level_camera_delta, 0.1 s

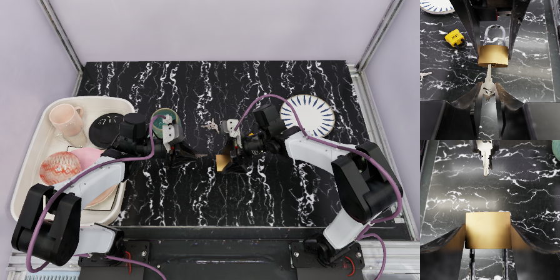R 28 849 431, -90 44 -9, -5 8 99, 57. L -62 799 428, 96 24 12, 12 0 -99, 19. Camera 962, -2 86 51, 100 2 0

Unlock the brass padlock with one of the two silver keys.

R497464501506495509460 L500501500500500500481
